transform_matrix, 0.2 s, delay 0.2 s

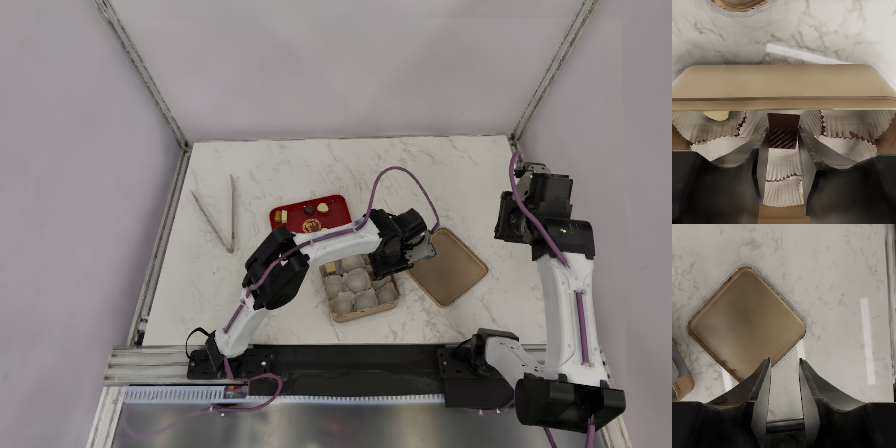R 247 -339 250, 66 -9 -75, -13 -99 0, 23. L 226 -75 57, 6 -19 -98, -97 -25 -1, 24. Camera -164 13 974, 51 3 -86, 0 -100 -3
right matrix: 0.739 -0.132 0.660 0.247 -0.098 -0.991 -0.089 -0.339 0.666 0.001 -0.746 0.250; gripper: 0.023
left matrix: 0.247 -0.967 0.059 0.226 -0.948 -0.254 -0.192 -0.075 0.201 -0.009 -0.980 0.057; gripper: 0.024

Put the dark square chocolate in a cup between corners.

right matrix: 0.738 -0.132 0.662 0.247 -0.097 -0.991 -0.089 -0.339 0.668 0.002 -0.744 0.251
left matrix: 0.260 -0.965 0.044 0.231 -0.950 -0.263 -0.167 -0.081 0.173 0.001 -0.985 0.036; gripper: 0.020
